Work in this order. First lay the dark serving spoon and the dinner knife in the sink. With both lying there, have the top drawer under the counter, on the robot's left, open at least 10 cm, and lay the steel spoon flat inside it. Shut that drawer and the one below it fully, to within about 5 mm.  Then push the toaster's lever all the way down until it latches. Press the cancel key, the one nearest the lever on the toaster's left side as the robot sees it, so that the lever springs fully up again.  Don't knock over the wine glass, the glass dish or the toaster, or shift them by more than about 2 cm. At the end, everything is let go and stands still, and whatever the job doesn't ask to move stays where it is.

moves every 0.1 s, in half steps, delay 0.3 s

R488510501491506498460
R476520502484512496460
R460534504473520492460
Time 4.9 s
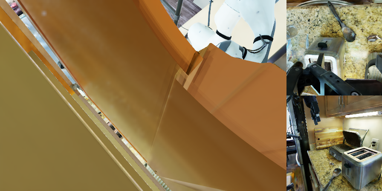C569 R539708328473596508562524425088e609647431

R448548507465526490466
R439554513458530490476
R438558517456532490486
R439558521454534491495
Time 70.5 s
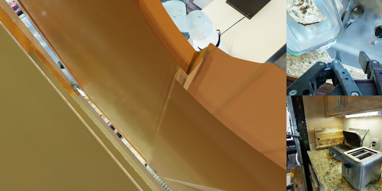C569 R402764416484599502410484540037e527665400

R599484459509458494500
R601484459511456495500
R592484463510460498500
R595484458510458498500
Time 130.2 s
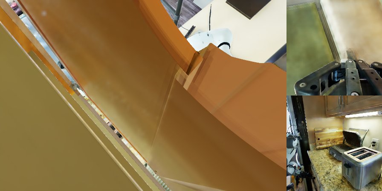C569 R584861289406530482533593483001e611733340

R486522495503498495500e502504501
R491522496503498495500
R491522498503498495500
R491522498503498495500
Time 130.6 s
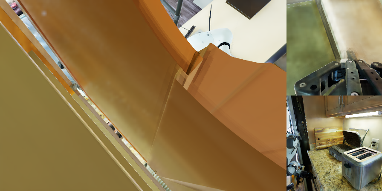C569 R583860288406530483532593483001e610733340

R491522498503498495500
R491522498503498495500
R491522498503498495500
R491522498503498495500
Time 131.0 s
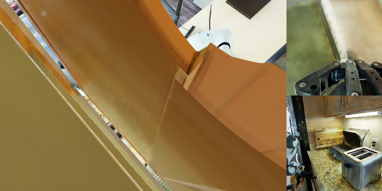C569 R583860288406530483532593483001e611733340

R491522498503498495500
R491522498505498495500
R491522498505498495500
R491522498503498495500
R491522498503498495500
R491522498503498495500
R505514505503498495500
R519506512505500495500
R535492524505500495500
R552478535505502495500
R564456552504504493500
R570436567504506491500
R558418576503506489500
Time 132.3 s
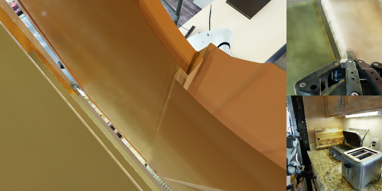C569 R584860288406530483533593483001e611732340

R544406580501506485500
R526400580498506484500
R514398583498508482500
R502398584497508480500
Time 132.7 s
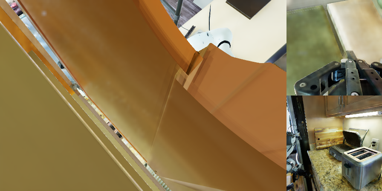C569 R593852292407533486535592483001e614725341

R494400584495508479500
R485402582494508475500
R483404582493508473500
R473402583493508471500
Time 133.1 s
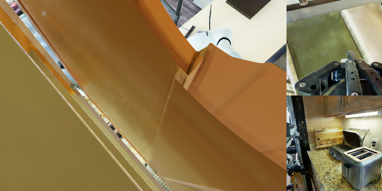C569 R596838297408537488539590480001e611708341

R465398585493508471500
R445394588492508469500
R429388589492508467500
R409390590490510467500
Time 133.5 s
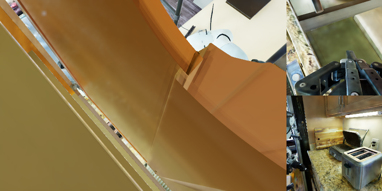C569 R593824303411544491545586475001e604690345

R396392589490510467500
R401410584491508471500
R411426575494506475500
R422440567496502476500
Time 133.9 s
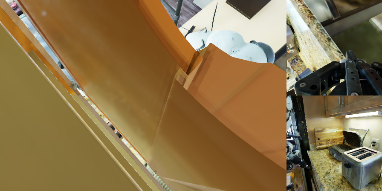C569 R581809310416554493553579469001e594670355

R426452557497500478500
R426456549495500481500
R424460543496500483500
R447470536496498484500
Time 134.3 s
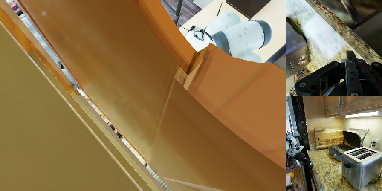C569 R565798317421561496558572462001e585655371

R447470536496498484500
R447470534496498483500
R436466534494498483500
R448470531494498485500
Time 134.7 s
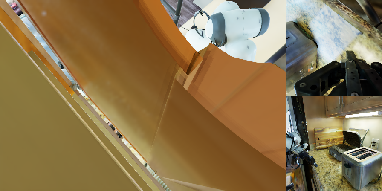C569 R553792320424565497560569459001e582649382

R448468533492500483500
R448466533492500483500
R441462535491502482500
R454468530492500483500
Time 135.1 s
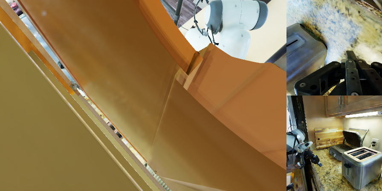C569 R541788323427568498562565456001e580645391

R456464529490502484500
R456462531488502484500
R448458533487504482500
R462466530488502484500
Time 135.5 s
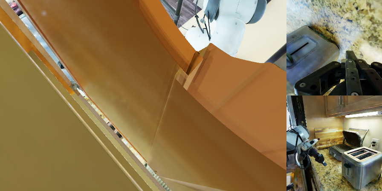C569 R530783325431572499564560451001e579643399

R448450533483510482500
R435436539478516477500
R418424543472522472500
R405418542468526471500
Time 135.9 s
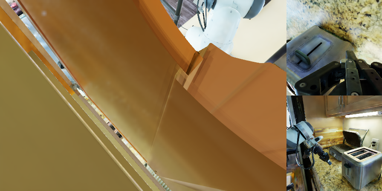C569 R519777328434575499564555446001e579642407

R423440529471520474500
R446466515476512479500
R468490504482504484500
R481504497486502487500
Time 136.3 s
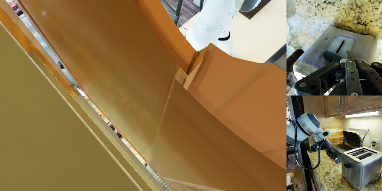C569 R503766335443582499560541432001e580641417

R490506492489500488500
R493512489491498490500
R497518486492498492500
R497522486492496494500
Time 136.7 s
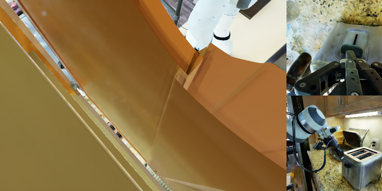C569 R495762338448585496559532426001e580641421

R495524487492496494500
R493522487494496493500
R493520487494496493500
R497516486495496495500
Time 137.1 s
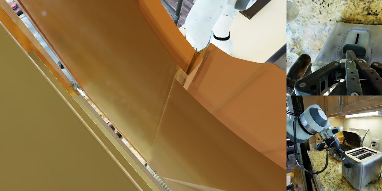C569 R493763338450587495559529425001e578641420

R502512485495496495500
R507510486495496495500
R507508488495496495500
R509508487495496495500
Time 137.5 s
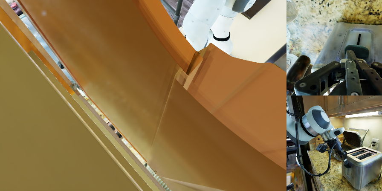C569 R491765338451587495559528424001e577641417

R509508487495496495500
R508508492495498497500
R507506496
R504504499
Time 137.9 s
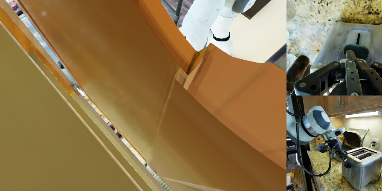C569 R491765337452587493560527425001e576641417

R504502501
R504500501
R505500503
R505500503
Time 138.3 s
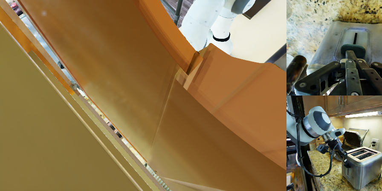C569 R492766336453588492561525425001e576641416

R505500503
R504498501
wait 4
R502510500
R500522500
R498538500
R496550499
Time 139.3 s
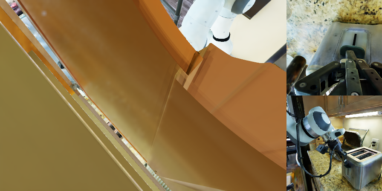C569 R492767336453588492561525425001e576641416

R493564498
R492570494
R490562492
R487560491
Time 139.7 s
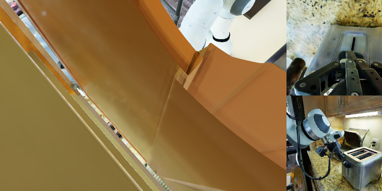C569 R493770337453588491561524424001e574642414

R485556489
R483552490
R483550488
R483550488
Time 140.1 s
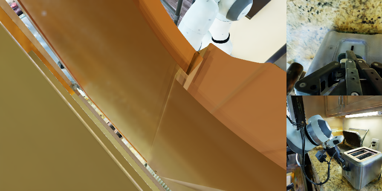C569 R494777337453588491560524424001e571642409

R483548488
R483548488
R483548488
R483548488
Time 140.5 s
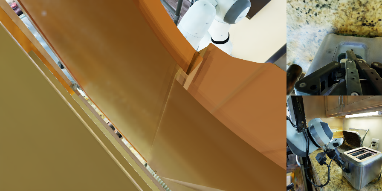C569 R494780337453588490560524424001e569643406

R483542488
R483536488
R483528488
R483524488
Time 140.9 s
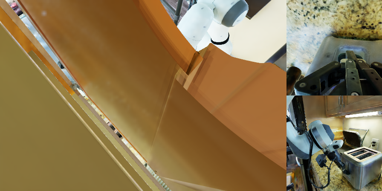C569 R494783337453588491560524424001e567644403

R483520488
R483518488
R485516489
R486514493
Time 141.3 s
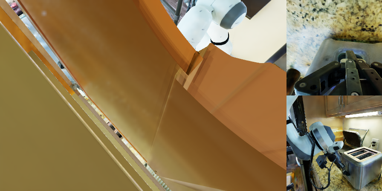C569 R494785337453588491560524424001e566644402

R486514493
R488514493
R488514493
R488514493
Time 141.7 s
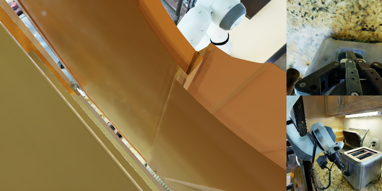C569 R493785337453588491560525424001e565644401

R488514493
R488514493
R488514493
R488514493
R488514493
R493502496
R498492500
R511486495503502503500
R524480490503504503500
R536480481505506505500
R546484478506510507500
R552490479508510508500
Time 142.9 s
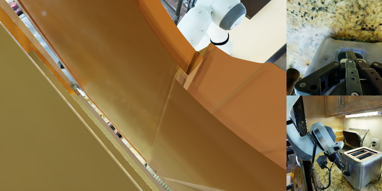C569 R494785336453588491560524424001e566644401

R553496481508512506500
R556500478506514509500
R557502474506516509500
R563504462507520511500
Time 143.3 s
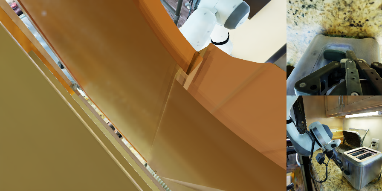C569 R499784330451587492558526423001e568644400

R565508453509522510500
R545506464508516508500
R539506457511518510500
R536508452513522511500
